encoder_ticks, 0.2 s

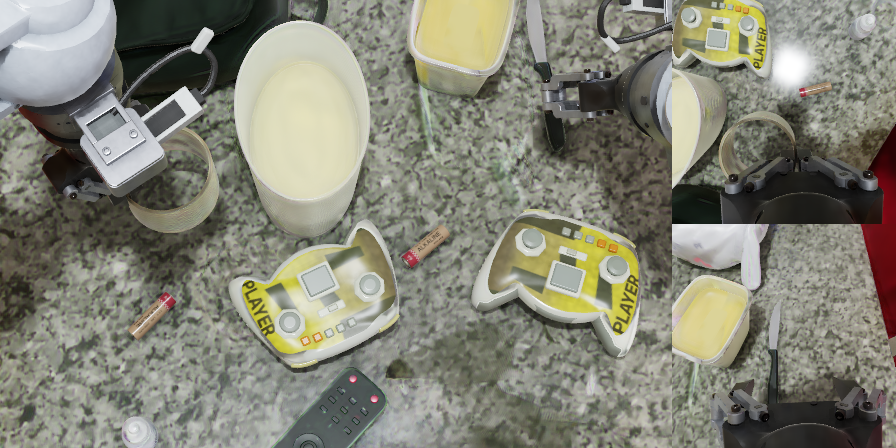R joints 17 27 -66 99 122 -30 42, 575 -311 80, 50 -2 -87, -4 -100 0, 89. L joints -38 -58 83 -84 -5 -13 70, 519 120 111, 0 -1 -100, -45 89 -1, 4. Camera 146 1 993, 34 -6 -94, -16 -99 0
2246,2361,1294,3172,3439,1702,2527,89,1614,1385,2998,1092,1992,1903,2843,4

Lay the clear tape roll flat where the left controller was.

2246,2361,1294,3172,3439,1702,2527,90,1660,1339,3006,1227,2004,1850,2820,0
